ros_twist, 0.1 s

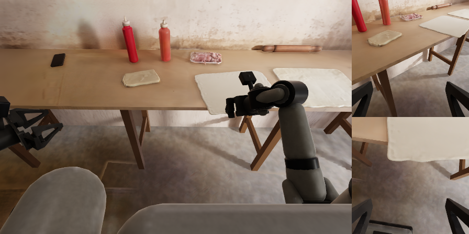R 535 -170 131, 62 10 -78, 15 -99 0, 89. L 431 447 184, 77 -60 -21, -62 -79 -1, 89. Base. Camera 65 61 572, 70 0 -72, 0 -100 0

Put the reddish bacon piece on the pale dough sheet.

right_twist: {linear: {x: 0.000, y: 0.000, z: 0.000}, angular: {x: 0.00, y: 0.00, z: 0.00}}
right_gripper: {position: 0.089}
left_twist: {linear: {x: 0.000, y: 0.000, z: 0.000}, angular: {x: 0.00, y: 0.00, z: 0.00}}
left_gripper: {position: 0.089}
cmd_vel: {linear: {x: 0.049, y: 0.000}, angular: {z: 0.00}}
